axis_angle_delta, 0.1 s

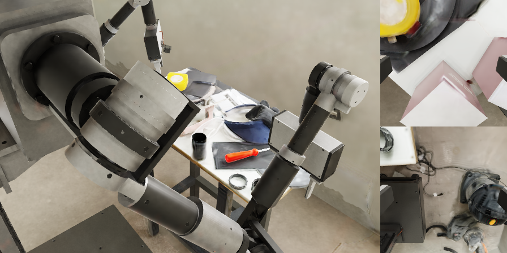R 397 -421 166, 0 0 -100, -2 -100 0, 82. L 489 263 142, 9 -9 -99, -62 -79 1, 82. Camera -158 -720 795, 49 61 -62, 78 -63 0

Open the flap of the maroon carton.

right rotation: 0.83 -0.27 0.50 0.1
left position: 0.0 0.0 -0.4; rotation: 0.65 -0.75 -0.11 0.5; gripper: 4.2
